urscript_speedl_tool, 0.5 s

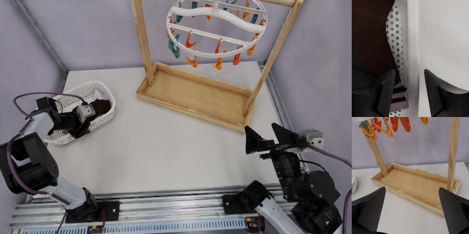R 242 538 290, -18 -18 97, 96 17 21, 86. L -420 819 457, 44 76 48, 56 18 -81, 46. Camera 888, -2 85 52, 100 2 0

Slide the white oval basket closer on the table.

speedl(in_tool([0.000, 0.000, 0.000, 0.00, 0.00, 0.00]), a=5) # right
rq_move(0) # right
speedl(in_tool([-0.001, 0.000, 0.000, 0.00, 0.00, 0.00]), a=5) # left
rq_move(133) # left
